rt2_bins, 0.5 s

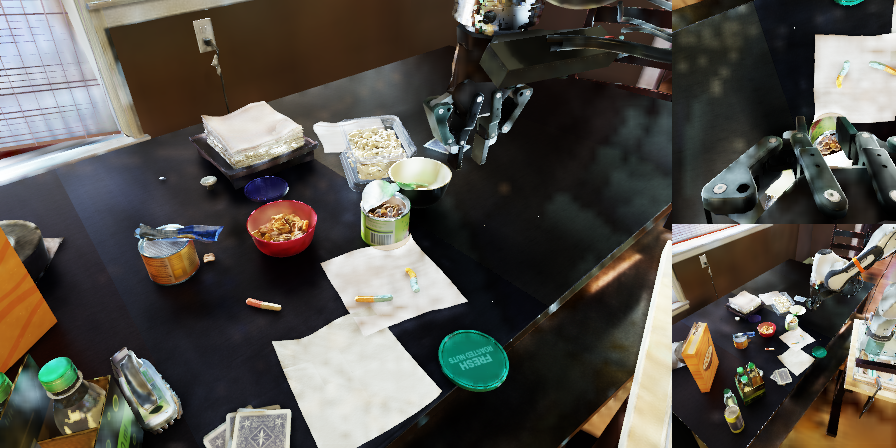R 385 -19 206, 5 -5 -100, 57 82 -1, 32. Camera 219 491 493, 48 -63 -61, -82 -58 -4

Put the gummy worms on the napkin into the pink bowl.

0 145 142 83 132 132 108 163
